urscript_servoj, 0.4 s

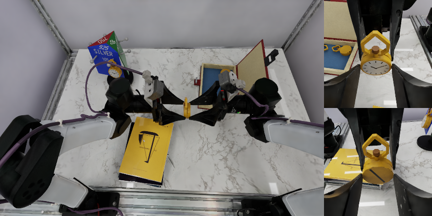R joints 19 92 37 56 -70 5, 276 -35 194, 1 100 1, 100 -1 -7, 51. L joints -27 93 40 52 62 1, 276 -2 193, 2 -100 0, -100 -2 1, 52. Camera -3 24 704, 48 7 -87, 5 -100 -5
servoj([0.3307, 1.6102, 0.6529, 0.9731, -1.2188, 0.0796]) # right
rq_move(107) # right
servoj([-0.4748, 1.6318, 0.6994, 0.9087, 1.0842, 0.0179]) # left
rq_move(105) # left

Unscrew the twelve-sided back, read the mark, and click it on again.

servoj([0.3031, 1.6521, 0.7033, 0.9298, -1.2426, 0.4495]) # right
rq_move(144) # right
rq_move(143) # left
